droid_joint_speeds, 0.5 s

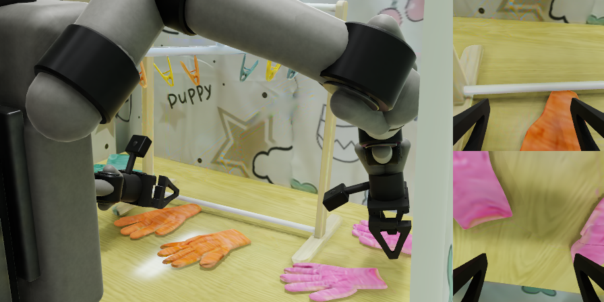R joints -41 68 -55 -98 -29 6 -63, 447 -356 61, 10 -15 -98, 94 33 4, 82. L joints 45 9 -8 -142 -4 28 -2, 415 142 52, 93 -7 -36, -4 -99 9, 75. Camera -452 -602 532, 79 52 -33, 55 -83 0

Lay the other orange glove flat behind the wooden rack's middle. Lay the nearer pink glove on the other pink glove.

[-0.04, 0.27, -0.29, -0.43, -0.22, 0.00, 0.12, 0.10, -0.53, -0.07, -0.27, 0.00, -0.02, 1.24, 0.14, 0.17]
